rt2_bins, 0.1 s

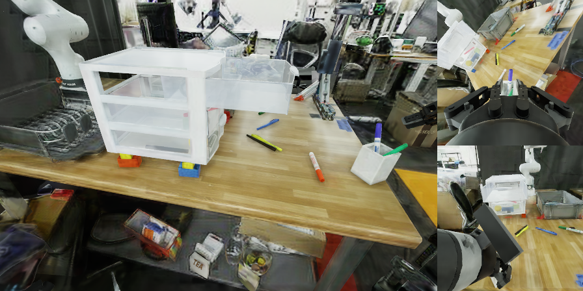R 376 -140 177, 63 43 -65, 8 -87 -49, 34. Camera 126 536 423, 76 -35 -55, -41 -91 1

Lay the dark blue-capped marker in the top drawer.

0 133 131 123 130 129 130 153
